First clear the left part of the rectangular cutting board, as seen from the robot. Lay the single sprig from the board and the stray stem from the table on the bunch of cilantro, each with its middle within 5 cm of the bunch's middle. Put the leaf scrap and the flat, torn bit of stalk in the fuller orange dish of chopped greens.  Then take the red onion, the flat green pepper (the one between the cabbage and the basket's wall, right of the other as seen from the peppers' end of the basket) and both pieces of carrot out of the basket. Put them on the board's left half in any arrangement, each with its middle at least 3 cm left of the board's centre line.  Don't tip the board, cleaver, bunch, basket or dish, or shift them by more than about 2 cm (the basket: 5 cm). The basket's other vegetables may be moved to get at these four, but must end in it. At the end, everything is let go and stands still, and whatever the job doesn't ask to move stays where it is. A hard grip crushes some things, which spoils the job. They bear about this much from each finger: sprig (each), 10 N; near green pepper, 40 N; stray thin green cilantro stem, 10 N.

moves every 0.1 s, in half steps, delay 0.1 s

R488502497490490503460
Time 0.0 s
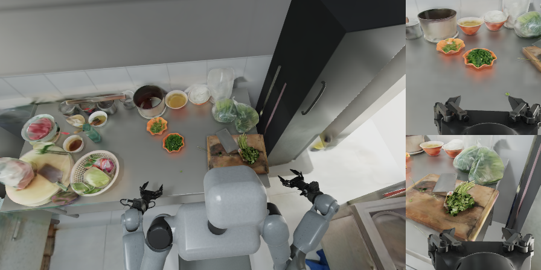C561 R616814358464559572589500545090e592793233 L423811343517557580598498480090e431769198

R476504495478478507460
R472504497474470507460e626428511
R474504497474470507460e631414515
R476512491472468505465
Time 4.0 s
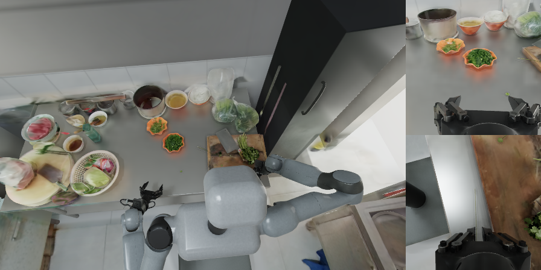C561 R571848360475597505519500598015e644719307 L423811343517557580598498480090e431769198

hold
hold
R498504500
R496506498
R498506494
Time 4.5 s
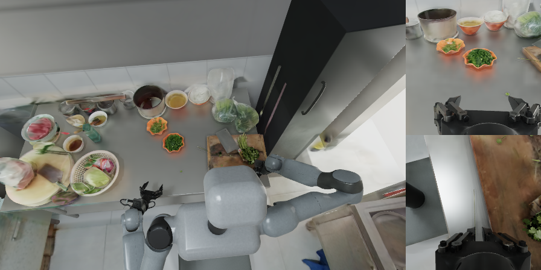C561 R571848361475597505519500598015e644718307 L423811343517557580598498480090e431769198

R496508494
R494510494
R496506494
R498506496
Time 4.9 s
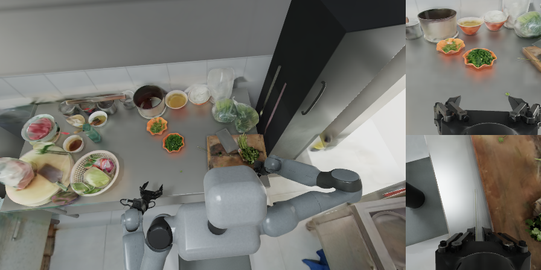C561 R571849360475597505519500598015e643718309 L423811343517557580598498480090e431769198

R498510498e491484518
R498512498e489482521
R502510498
R502510500
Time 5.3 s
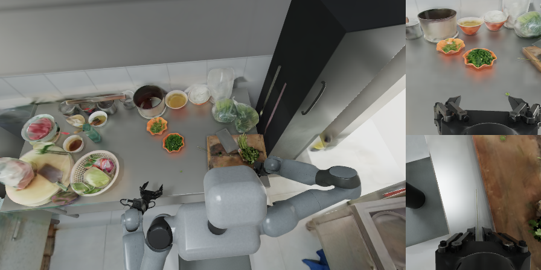C561 R570851360475597505519500598015e642717311 L423811343517557580598498480090e431769198

R502512498
R500512498
R500512498e491490520
R500512500e489488519
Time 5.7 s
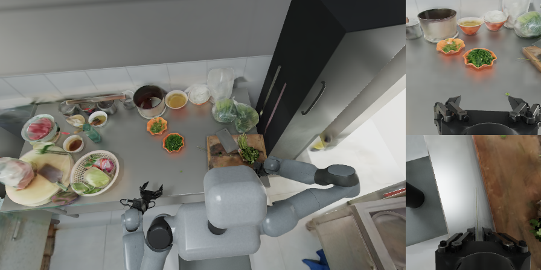C561 R570853360474597505519500598015e641716313 L423811343517557580598498480090e431769198

R502512498
R500508500
R500510496
R500510498
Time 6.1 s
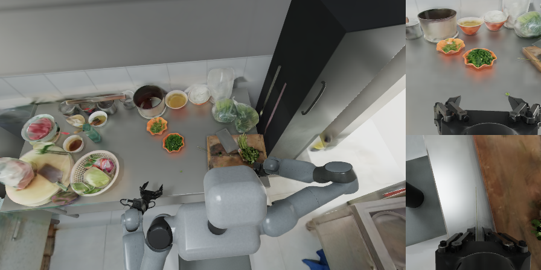C561 R570855360475597505519500598015e640715316 L423811343517557580598498480090e431769198

R500508498
R498506500e491490516
R498504500e489488517
R502506500
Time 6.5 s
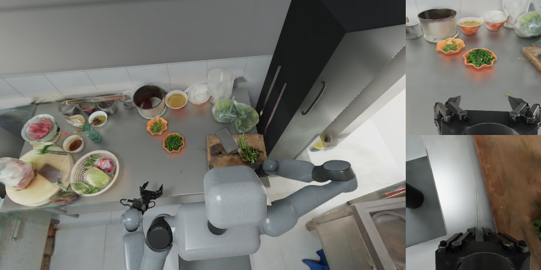C561 R570856360474597505519500598015e639715318 L423811343517557580598498480090e431769198

R502506500
R500506500
R500506498
R500506498
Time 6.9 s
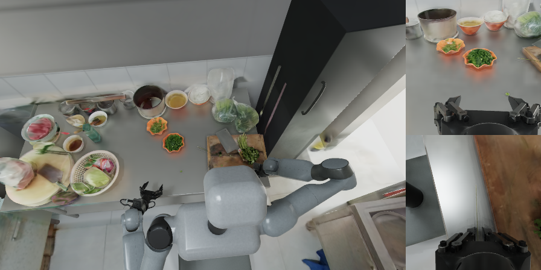C561 R571857360475597505519500598015e638714320 L423811343517557580598498480090e431769198

R498506500
R498506500
R500500500
R500500500
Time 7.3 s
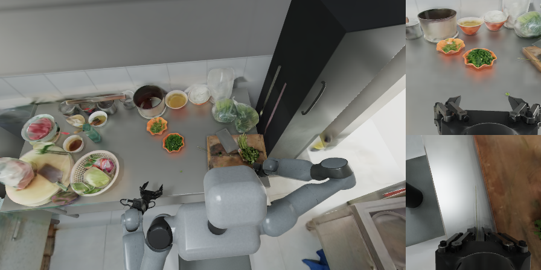C561 R570858360475597505519500598015e637714320 L423811343517557580598498480090e431769198

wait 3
R500502498
R500502498500500500491
R500502498500500500491
R500502500500500500495
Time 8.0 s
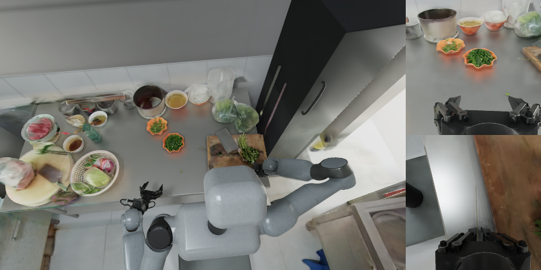C561 R570858360475597505519500598011e637714320 L423811343517557580598498480090e431769198

hold
hold
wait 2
R500488502
R500476502
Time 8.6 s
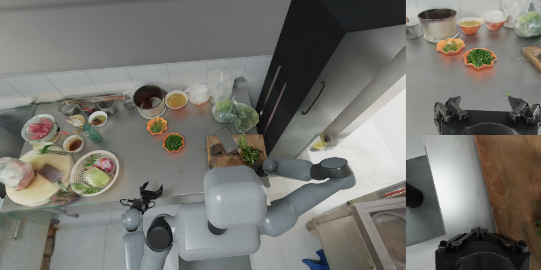C561 R570858360475597505519500598002e638714320 L423811343517557580598498480090e431769198

R500452498
R500436498
R496454504e512480471
R496480506e500486492
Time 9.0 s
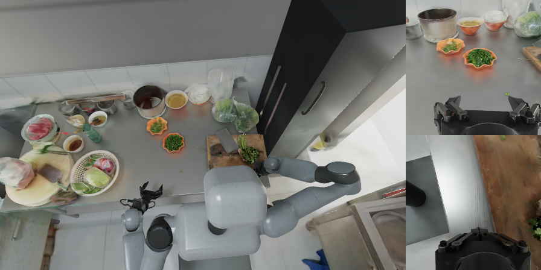C561 R571850360475597505519500598002e640712314 L423811343517557580598498480090e431769198

R498496498
R496498498
R496498496
R498498496
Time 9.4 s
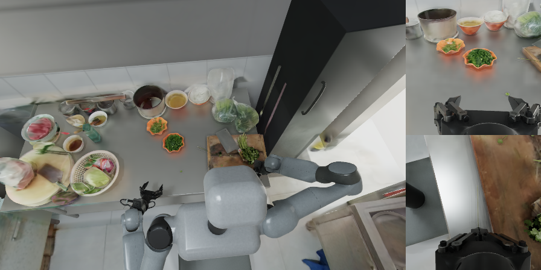C561 R570848361475597505519500598002e640711314 L423811343517557580598498480090e431769198

hold
hold
hold
R500466508500508500500
R501430516498518498500
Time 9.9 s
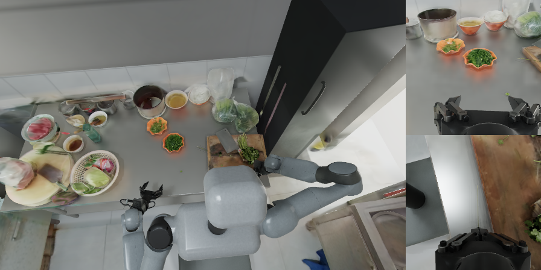C561 R571847360475597505520500598002e640711313 L423811343517557580598498480090e431769198

R494422544500530498500
R491432562502536498500e494472504
R494454572504538498500e480466529
R500468576502536496500
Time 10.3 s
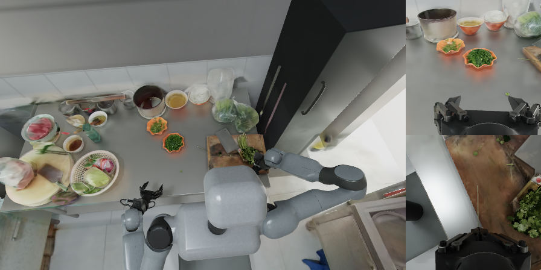C561 R570835367478597509542502591002e641708310 L423811343517557580598498480090e431769198

R504482576500538496500
R502490574500538496500e463468558
R502498572502538496500
R500500574502536498500
